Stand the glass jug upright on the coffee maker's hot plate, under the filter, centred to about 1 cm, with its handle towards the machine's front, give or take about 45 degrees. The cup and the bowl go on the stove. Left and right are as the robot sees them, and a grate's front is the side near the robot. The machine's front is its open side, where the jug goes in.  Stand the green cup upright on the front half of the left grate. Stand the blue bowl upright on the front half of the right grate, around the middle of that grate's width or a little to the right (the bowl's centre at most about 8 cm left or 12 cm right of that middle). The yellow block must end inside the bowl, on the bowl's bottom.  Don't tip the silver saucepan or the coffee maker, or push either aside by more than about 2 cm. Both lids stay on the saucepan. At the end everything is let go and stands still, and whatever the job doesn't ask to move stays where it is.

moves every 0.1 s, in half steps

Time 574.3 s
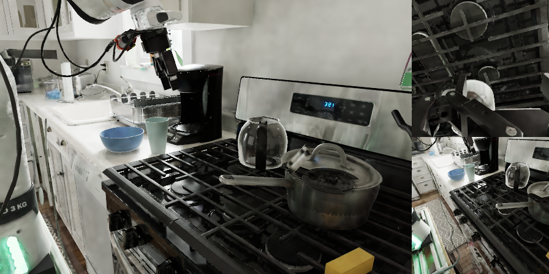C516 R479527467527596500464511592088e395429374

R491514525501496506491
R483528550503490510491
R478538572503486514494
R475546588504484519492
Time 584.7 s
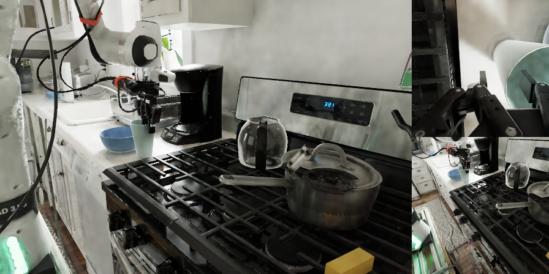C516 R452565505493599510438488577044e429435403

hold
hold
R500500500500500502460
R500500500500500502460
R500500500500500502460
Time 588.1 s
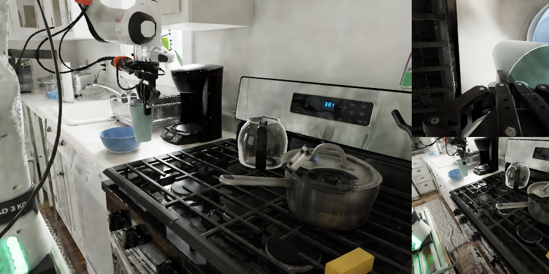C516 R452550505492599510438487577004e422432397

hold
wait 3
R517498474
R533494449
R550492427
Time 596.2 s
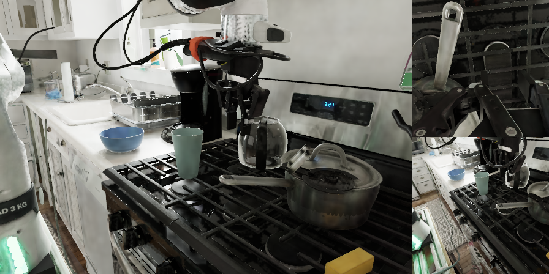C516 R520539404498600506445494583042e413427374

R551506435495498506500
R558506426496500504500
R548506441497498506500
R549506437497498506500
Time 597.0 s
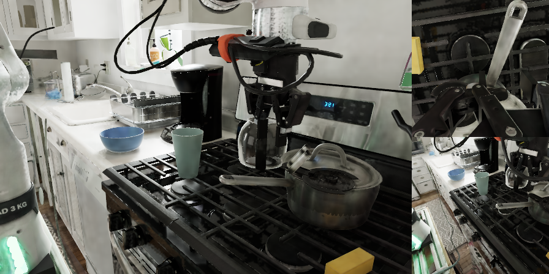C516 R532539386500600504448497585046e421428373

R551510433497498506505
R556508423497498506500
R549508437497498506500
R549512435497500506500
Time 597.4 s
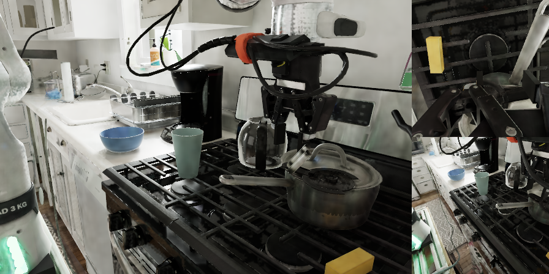C516 R540539375501600503449498586051e427429373

R553518433497500506500
R558520426495500506500
R549520439497498506500
R549534439497498506500
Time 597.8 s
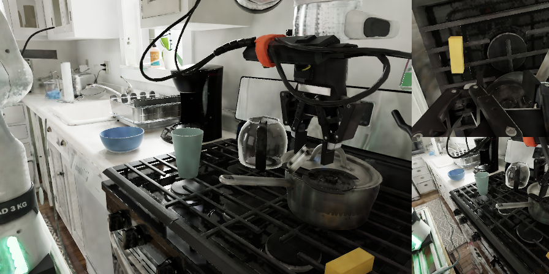C516 R545540366502600501451500587051e432430372

R550546441497498506500
R553556439
R550552449
R546556461
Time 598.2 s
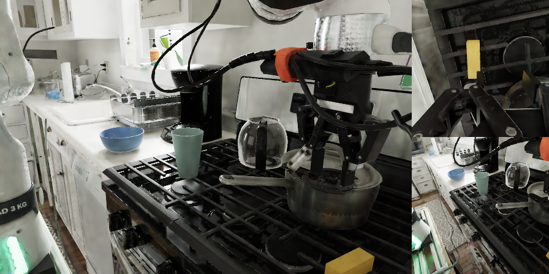C516 R550545357500600499451500587051e440433372

R541556472
R536556480
R532552485
R528546487
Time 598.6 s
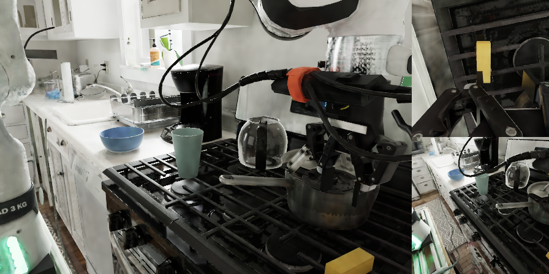C516 R553551353499600498451501587051e445436372

R525538491
R525534493
R523532492
R523532492
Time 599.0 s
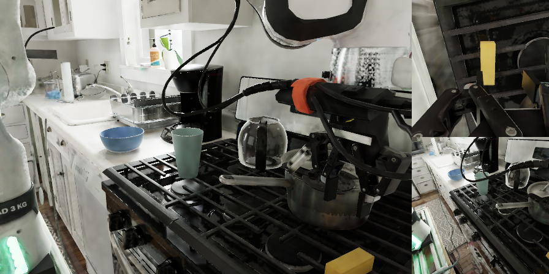C516 R554554352499600498451501587051e448437371

R523532492
R521528494
R519524496
R518520498
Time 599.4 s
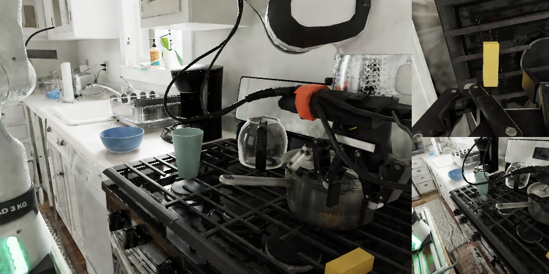C516 R555556351499600499451501587051e450438371

R516518500
R514516499
R510512501
R506506503
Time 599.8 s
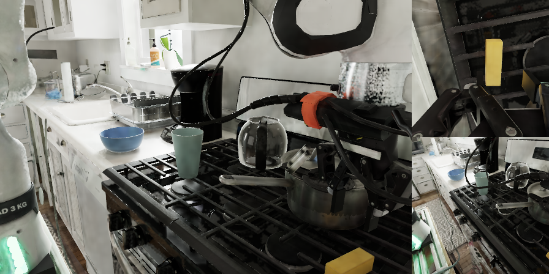C516 R556558351499600500450500587051e452439371

R504500504
R500496504
R498496504
R496496502
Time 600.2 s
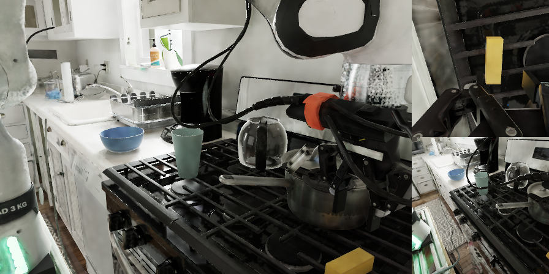C516 R557558351499600500450499587051e452439371

R494498501
R494498499
R494498501
R494498501
R496498502
R496498502
R496498502
R496498502
R494498501
R494498501
R496498502
R496500500
hold
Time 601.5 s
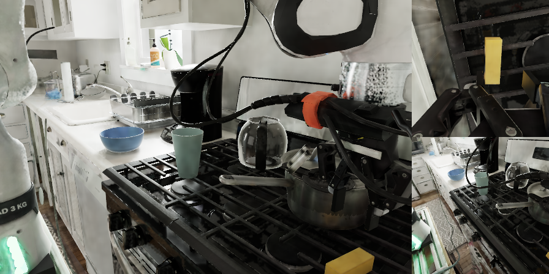C516 R557558351499600501450499587051e452439371

hold
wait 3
R500530496498502498500
R499558492
R499580490
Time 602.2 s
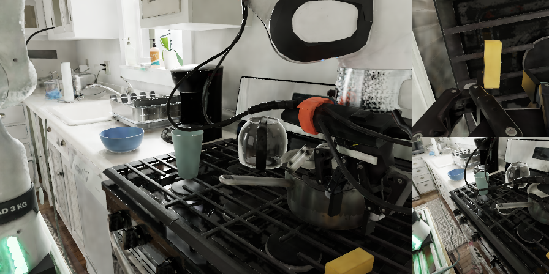C516 R555561351499600500450499587051e452439371

R503576490
R511574493
R515564495
R516556498
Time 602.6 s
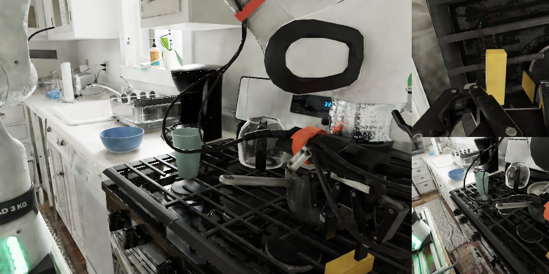C516 R554571350499600500451500587051e456442371

R514550497
R514544497
R514538497
R514530497
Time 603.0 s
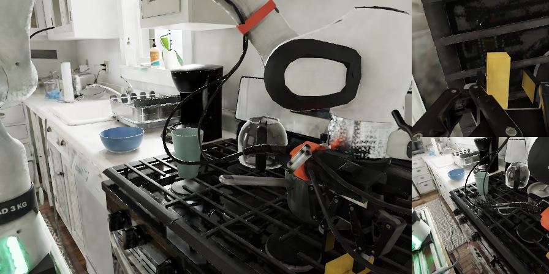C516 R555576350499600500451500587051e459444371

R514528497
R512528497
R512530497
R512530497
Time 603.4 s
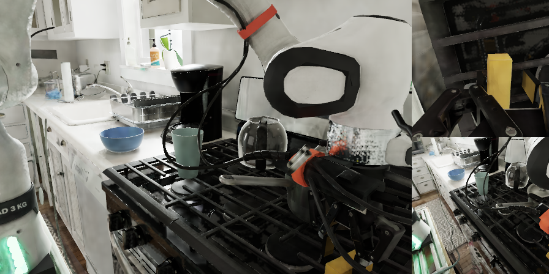C516 R555578350499600500452500588051e460445371

R512524497
R512520497
R512514497
R512512497
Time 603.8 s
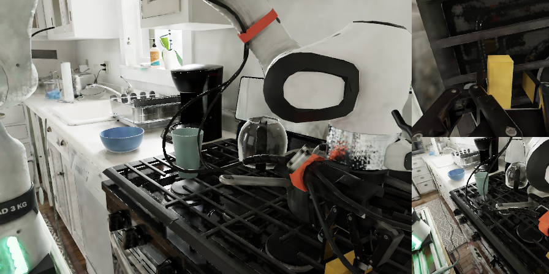C516 R555579350499600500452500588051e460445370

R512512497
R512512497
R512512497
R510508497
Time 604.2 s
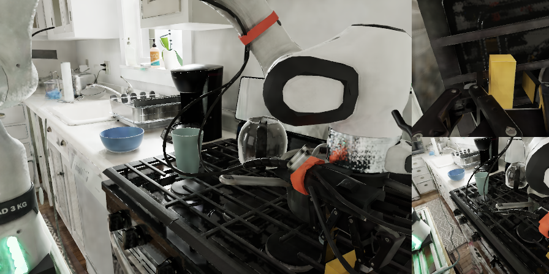C516 R555580350500600500451500587051e461446370

R508504499
R508500499
R506498501
hold
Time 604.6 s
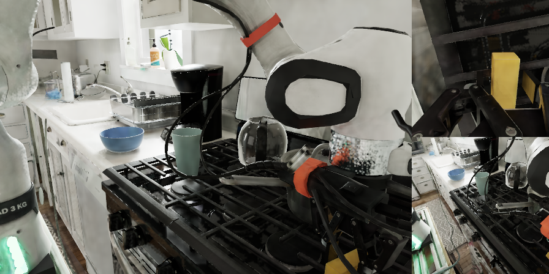C516 R556581350500600500451500587051e462446370

hold
hold
hold
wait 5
R496500500502502502460
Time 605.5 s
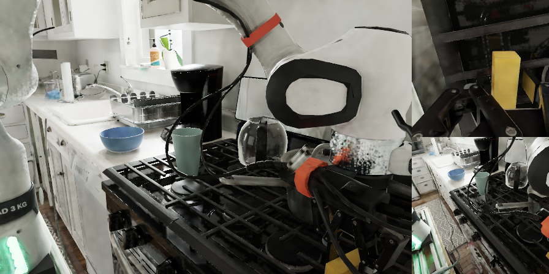C516 R557581350501600500451500587049e462446370

R496500500502502502460
R496500500500500502460
R498500500500500502462
R498498502500500502472
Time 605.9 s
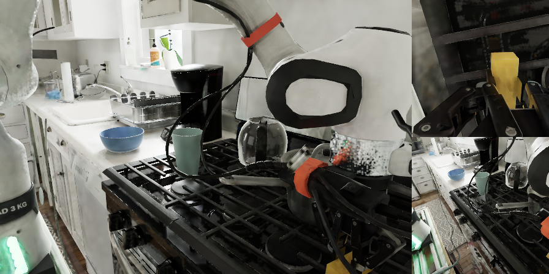C516 R556581350500600500451500587028e462446370

R498498502500500502473
R500500500500500500473
R500500500500500500473
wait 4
R498476498
R494452495
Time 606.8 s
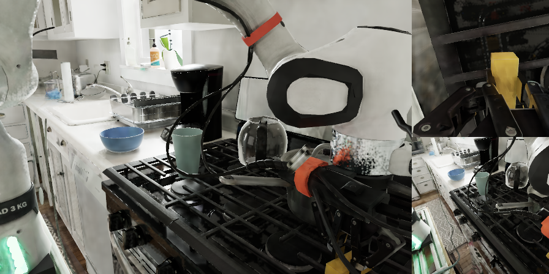C516 R556580350500600500451499587028e461446370

R487410489
R476372481
R468344477
R462332474
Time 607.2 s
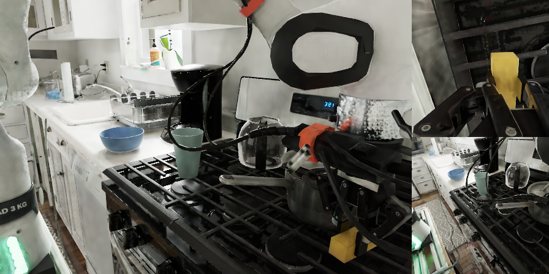C516 R556565348499600501451498587028e455441370

R468376483
R473426489
R481474494
R483502494
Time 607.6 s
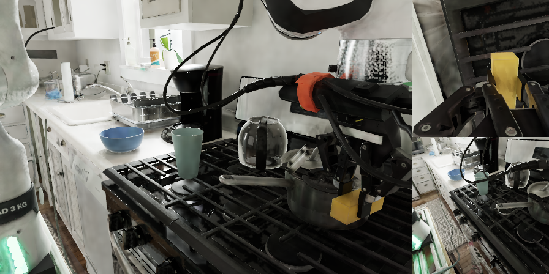C516 R554551347500600502451499587028e447436369

R484510494
R486506495
R492502495
R496498496
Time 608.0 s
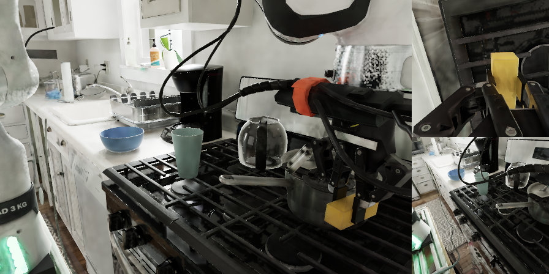C516 R552553346499600501451498587028e447436369

R500496498
R502494502
R502494502
R502496502
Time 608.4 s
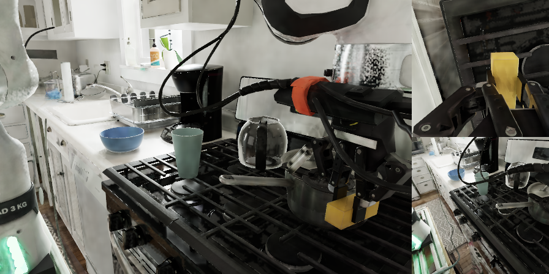C516 R552553346499600500451499587028e446436369

hold
hold
hold
hold
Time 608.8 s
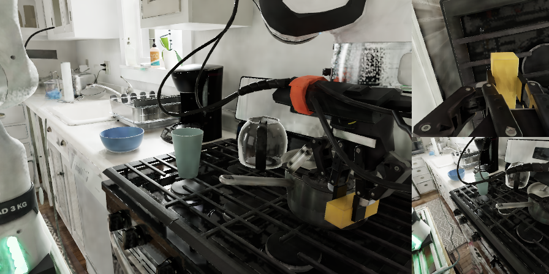C516 R552553346500600500451500587028e445436370

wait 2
R479468528
R458436556
R442428576
R429432587
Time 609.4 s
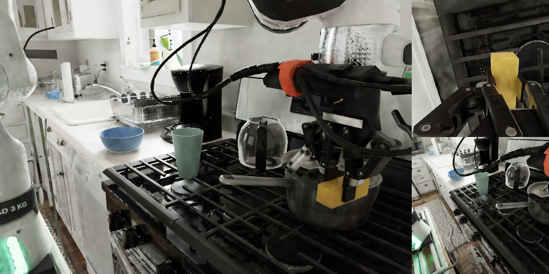C516 R549546353501600499451501587028e440433371

R423444586502498504490
R435464562
R437480560
R437490562502498504490
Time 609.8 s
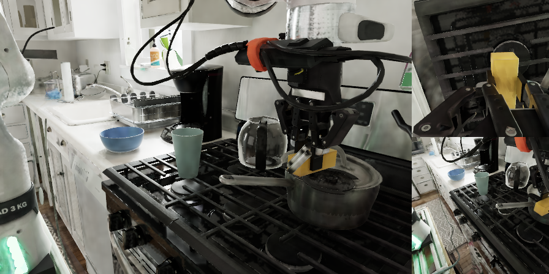C516 R542541363502600500450501587028e430430372

R434496574
R445494561
R445492563500498502490
R445492565
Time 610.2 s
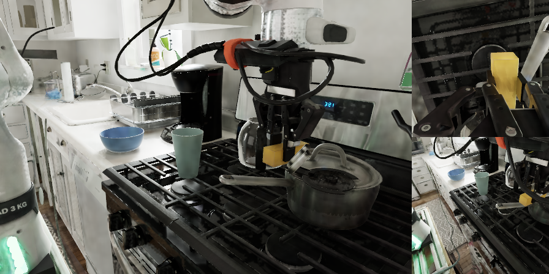C516 R533541374500600501449500586028e422428372

R442494572500496502490
R454494560
R453494562
R451494563
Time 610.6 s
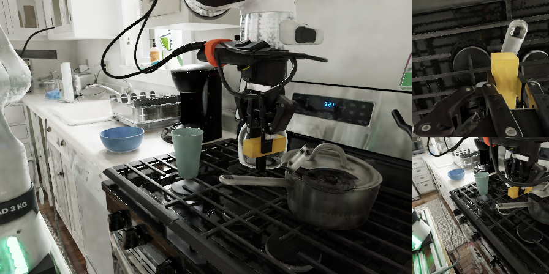C516 R526541384500600501448499585028e416428373

R446494571498498500490
R458492558
R456492560
R455492564
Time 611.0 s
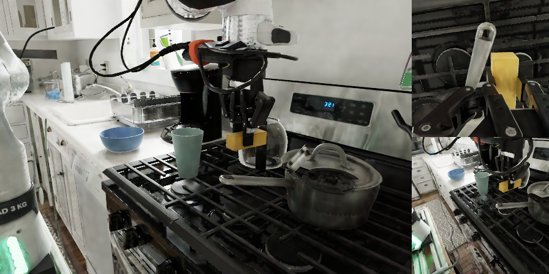C516 R519541393500600500447500585028e411427373

R448494571500498500490
R458494560
R457492564
R455492568502498500490
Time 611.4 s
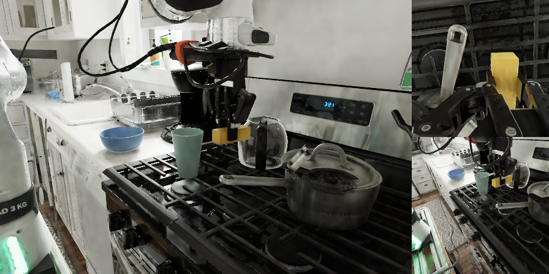C516 R513541403500600499445501584028e406427373

R450492577
R457492566
R455492568
R452492571504500500490
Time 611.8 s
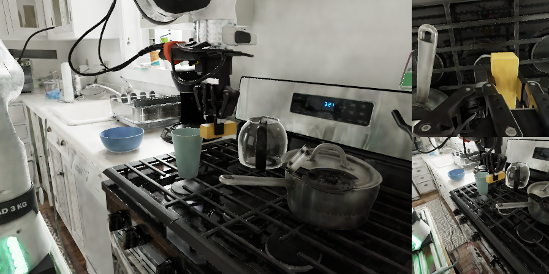C516 R506541412500600498444502583028e403428373

R447492581
R455492568
R455492568504498502490
R452492571
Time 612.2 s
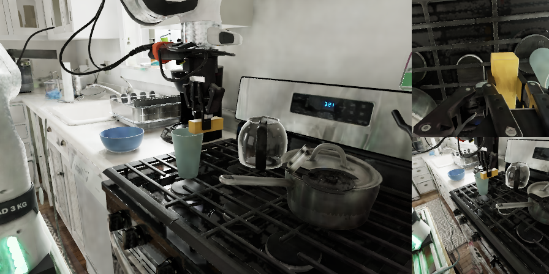C516 R500541421501600498443502582028e400428373

R447492581
R457494568
R453494569504500502490
R450492571
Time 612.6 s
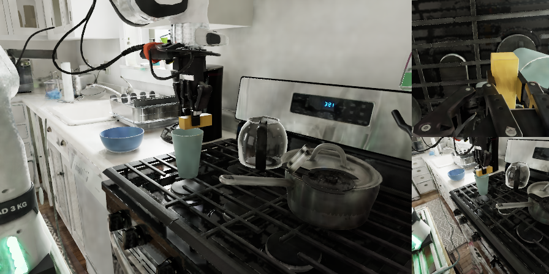C516 R494541431501600499442502582028e399428373

R445492581504498502490
R455492568
R454494572
R454494576
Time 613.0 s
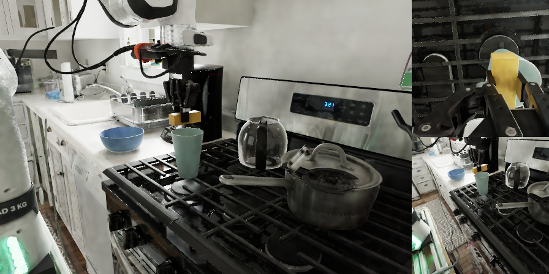C516 R486541441502600499441502581028e397428374

R449494585504500504490
R458494574
R460496580
R457498586504498504490
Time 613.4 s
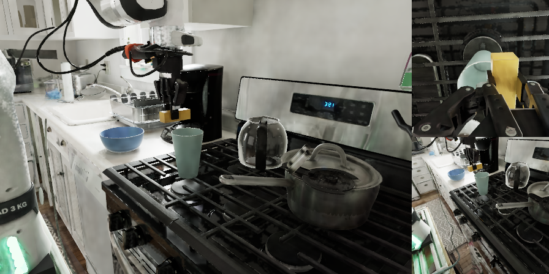C516 R479541449502600499440502580028e397428374

R452500596504498504490
R461502584503498506490
R459504586503500506490
R456506590503500508490
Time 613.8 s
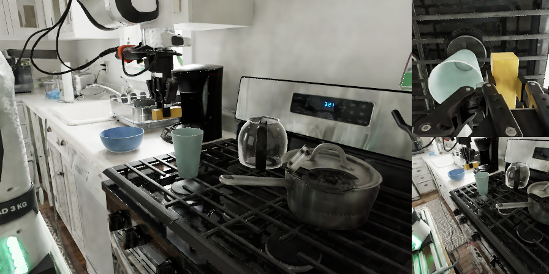C516 R473541458503600499439503579028e397428376

R449508599503500508490
R457506586503500508490
R454508590503500508490
R454510592503500506490
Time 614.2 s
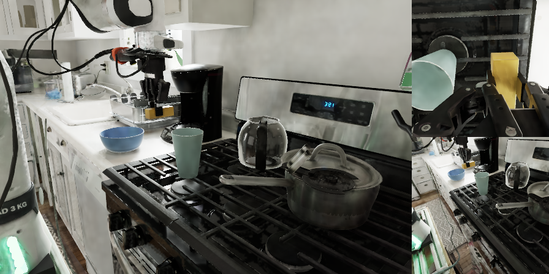C516 R465543468503600499439502579028e401428379

R447512599503498506490
R457510584501498506490
R457512584499498506490
R457514586499500506490
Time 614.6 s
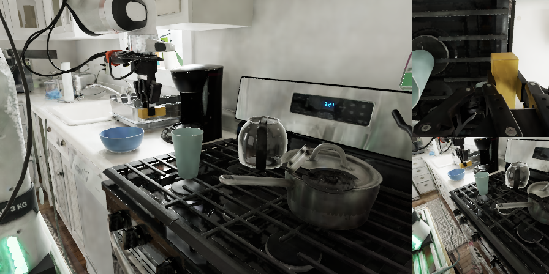C516 R458545478503600500438502579028e404428383

R450516595501500506490
R459514584501500506490
R457516586501500506490
R455518588501500506490
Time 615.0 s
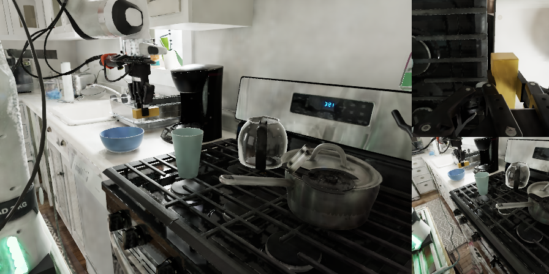C516 R451547487503600500438502579028e409429387

R448520595501500506490
R455516582501500508490
R453520586499500508490
R453522588499500508490
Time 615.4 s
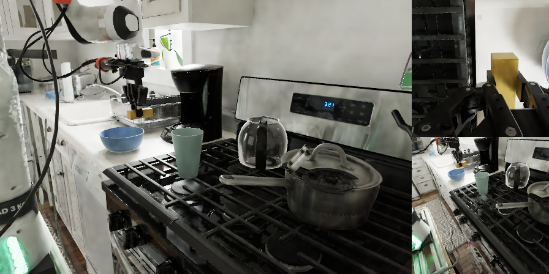C516 R445550496503600500438502578028e415430393

R446524595499500508490
R453520582501500508490
R453522584501500508490
R453524586501502508490
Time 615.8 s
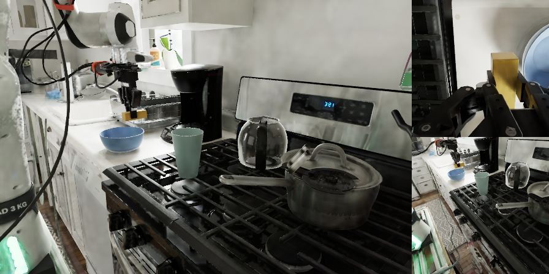C516 R437553506503600500437502578028e421433400

R446528593499502508490
R456524580499502508490
R456528580499502508490
R456530580497504508490
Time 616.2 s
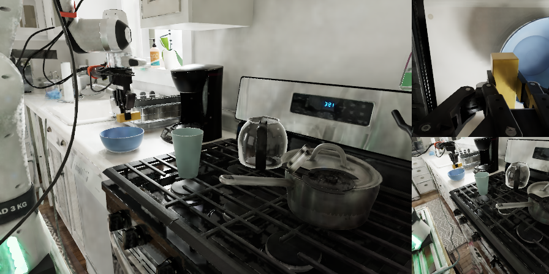C516 R430557515503600501436501577028e426437408

R455532584497504506490
R462528572497504506490
R467526565495504506490
R476522556493504505490
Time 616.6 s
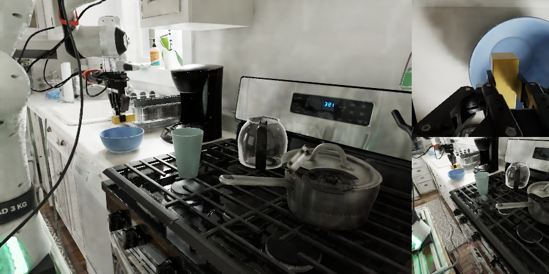C516 R423560524502600503436499577028e429441415

R481518550493504505490
R486516543494504503490
R488514537494504503490
R493512529494504503490
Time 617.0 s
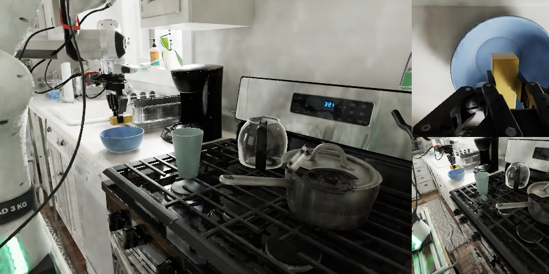C516 R419563530501600503437498577028e430445420

R495512526494502503490
R498510524494502501490
R498510522492504501490
R498510522492504501490
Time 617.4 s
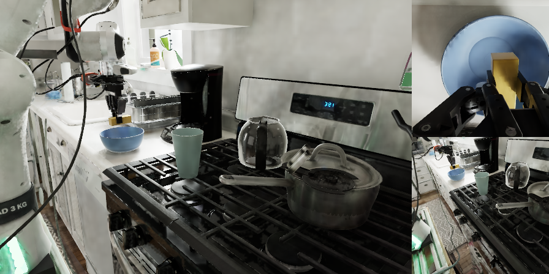C516 R417564532501600503436498577028e430447422

R500508518492504501490
R503506514494504501490
R507506509494504503490
R509504507494504501490
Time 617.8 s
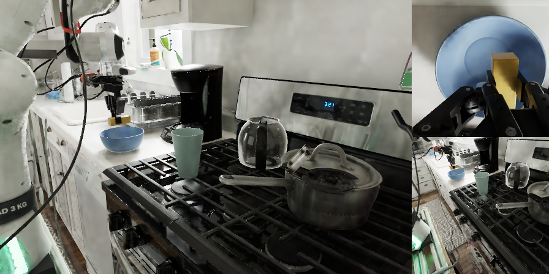C516 R416564534501600503436498577028e430448424

R510504505494504501490
R510502505494504501490
R508504505494502501490
R504504504
